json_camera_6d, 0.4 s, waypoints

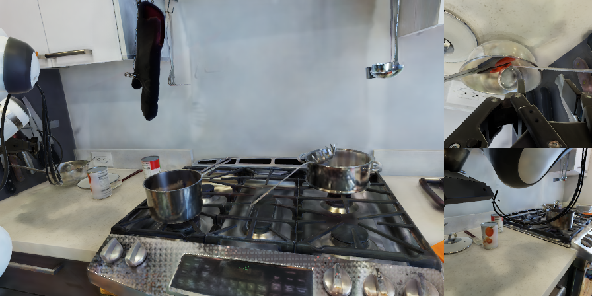R -746 31 1070, -7 59 80, -98 13 -18, 46. Camera 428, -8 -96 -26
{"arm": {"position": [-0.746, 0.031, 1.070], "rotation": [0.205, 0.798, -0.567, -0.976, 0.126, -0.176], "gripper": 0.046}}

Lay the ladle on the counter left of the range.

{"arm": {"position": [-0.777, 0.036, 1.111], "rotation": [-0.173, 0.632, -0.755, -0.983, -0.068, 0.168], "gripper": 0.046}}
